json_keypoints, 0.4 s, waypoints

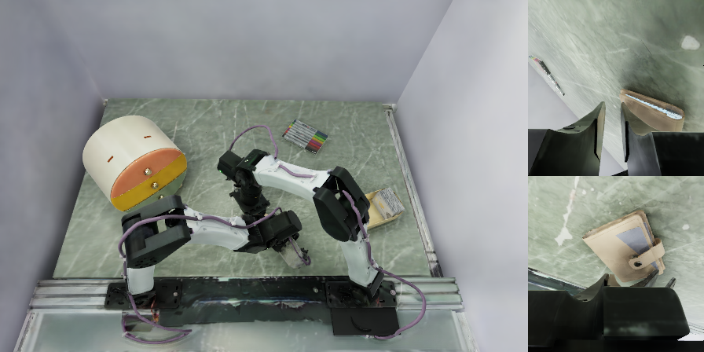R 201 1 54, -8 7 -99, 52 -85 -10, 0. L 210 -75 34, 44 -44 -78, -54 56 -63, 19. Camera -180 10 948, 52 -4 -85, -1 -100 4
{"right": {"points": [210.6, -7.6, 173.0, 196.1, 9.5, 54.7, 206.4, -7.5, 52.7]}, "left": {"points": [156.5, -21.7, 127.3, 199.4, -63.7, 21.6, 220.4, -85.5, 45.9]}}

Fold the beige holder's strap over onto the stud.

{"right": {"points": [216.5, -21.5, 147.7, 209.0, -14.4, 27.7, 218.8, -31.8, 27.7]}, "left": {"points": [154.1, -18.5, 120.8, 193.7, -56.7, 12.3, 215.8, -79.9, 35.8]}}
